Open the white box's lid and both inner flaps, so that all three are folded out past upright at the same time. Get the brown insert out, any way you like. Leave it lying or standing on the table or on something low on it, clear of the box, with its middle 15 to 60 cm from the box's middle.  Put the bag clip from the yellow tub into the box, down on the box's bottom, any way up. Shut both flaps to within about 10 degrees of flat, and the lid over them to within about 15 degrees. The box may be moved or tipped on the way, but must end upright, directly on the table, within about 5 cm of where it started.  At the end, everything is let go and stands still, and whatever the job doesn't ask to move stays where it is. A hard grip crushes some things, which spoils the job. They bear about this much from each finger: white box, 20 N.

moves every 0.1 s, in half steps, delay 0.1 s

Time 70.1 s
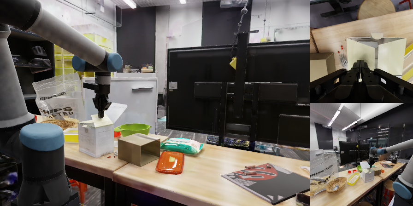C507 R434551504494600504423493563001

R479544518494500490499
R486534513496500495499
R492524507
R495518502
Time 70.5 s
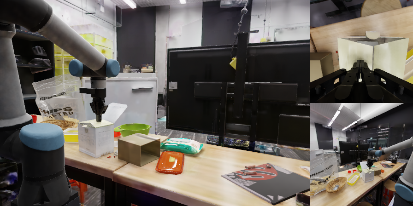C507 R431556507500600501422499563001

R496512500
R498510499
R498508499
R499506497
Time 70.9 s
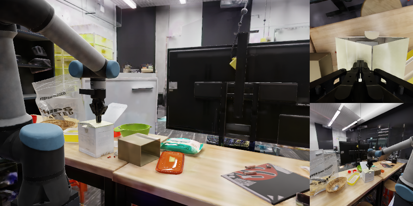C507 R430557508500600500422500563001

R499506497
R499504497
hold
hold
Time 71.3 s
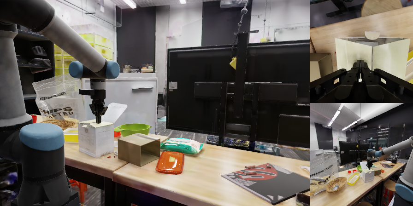C507 R430558508500600499422500563001

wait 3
R506484514499500502499
R513470527495500504499
R528434560489500508499
R540402587484500514499
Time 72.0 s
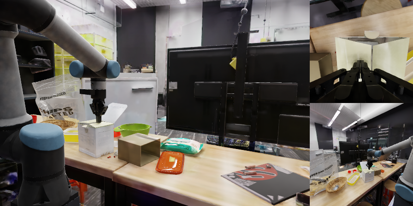C507 R431556509499600499422500563001

R552376608479500518499
R558360623476498519499
R570366634472498524499
R581374644467498528499
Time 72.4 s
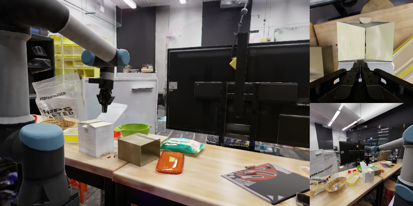C507 R436543520493599491422500563001

R597410650460500533499
R610440657453500539499
R611482646452500540499
R606514634453500539499
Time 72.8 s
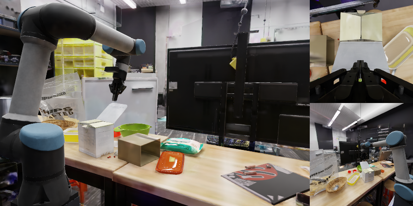C507 R447531539481595475422501562001

R574554588465500529499
R542586549476500519499
R509592505487502511499
R483586476495502506499
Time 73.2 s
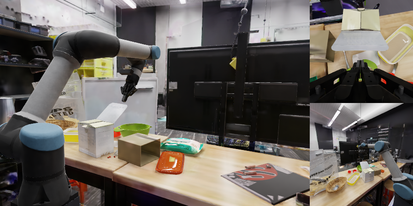C507 R456536551469586460422501562001

R464560452
R452532437
R448496432
R446470431
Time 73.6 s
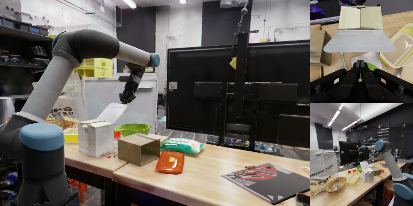C507 R453544546467585458422500562001

R447450434
R448438435
R448436435
R445436433
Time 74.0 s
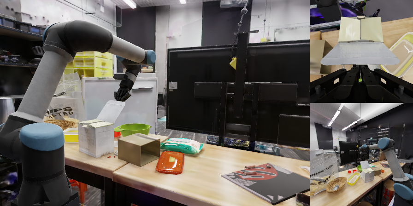C507 R447540538467585459422500563001

R437438422508500493499
R430438414515500488499
R420458399534500475499
R411480390547500461499
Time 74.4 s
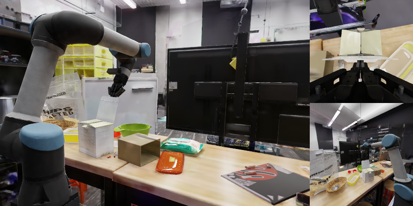C507 R440533530469587461422500563001

R408516387558500454499
R409546385564500450499
R419574397558500454499
R427592407553500460499
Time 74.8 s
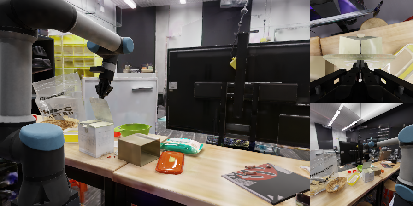C507 R429534517485597481422500562001

R442600425537500472499
R455602440524500481499
R468588458515500490499
R477574470507500495499
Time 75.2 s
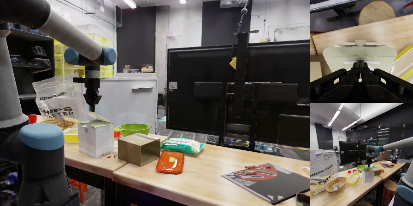C507 R421545507498600498422500562001

R485554481
R490538488
R495522493
R497512496
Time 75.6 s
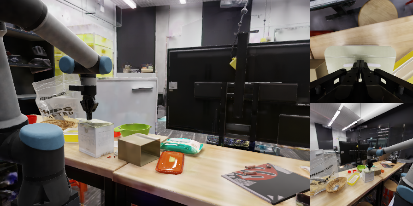C507 R419553504500600500422500562001

R499506497
hold
hold
hold
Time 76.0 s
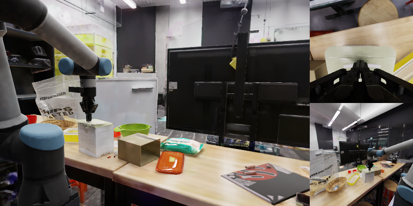C507 R419554504500600500422500562001

hold
hold
R501476503500500500540
R501454503500500500540
R517412523500500500540
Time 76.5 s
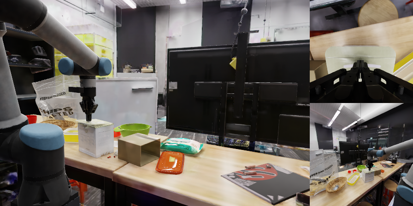C507 R419554504500600500422500562001

R534374543500500500540
R548356559500500500540
R556350570500500500540
R551376563500500500540
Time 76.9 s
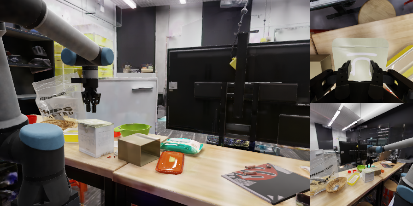C507 R422541508500600500422500562040

R543402552500500500540
R530436534500500500540
R518462521500500500530
R512480511500500500515
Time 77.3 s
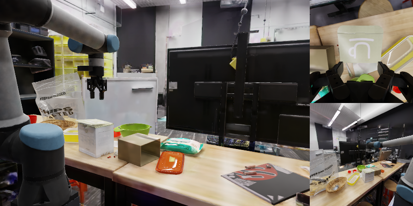C507 R427528514500600500422500562075

R506492505500500500505
R505496503
R504498502
hold
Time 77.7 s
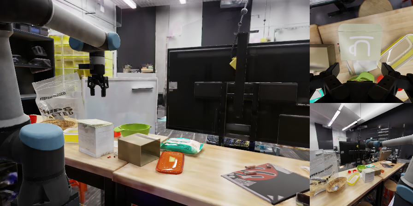C507 R428527515500600501422500562085

hold
hold
hold
hold
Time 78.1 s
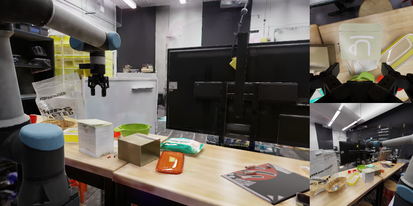C507 R428527515500600500422500562085

hold
hold
hold
hold
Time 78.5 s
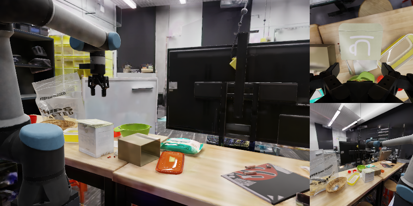C507 R428527515500600500422500562085

hold
hold
hold
hold
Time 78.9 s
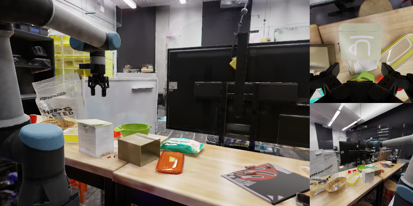C507 R428527515500600500422500562085

hold
hold
hold
hold
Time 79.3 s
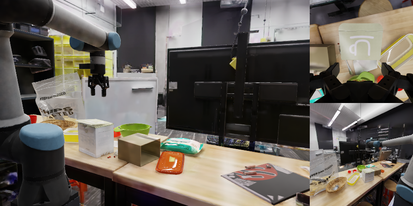C507 R428527515500600500422500562085

done
